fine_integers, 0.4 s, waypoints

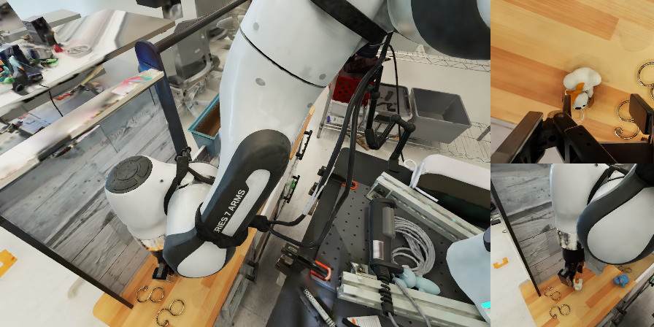R 576 276 199, 1 -1 -100, -46 89 -1, 61. Camera 313 379 807, 35 -57 -74, -85 -53 0
57562,27622,19943,-7458,30402,-130,6145

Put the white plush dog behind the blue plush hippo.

58525,26444,18716,-6907,30623,2,7986
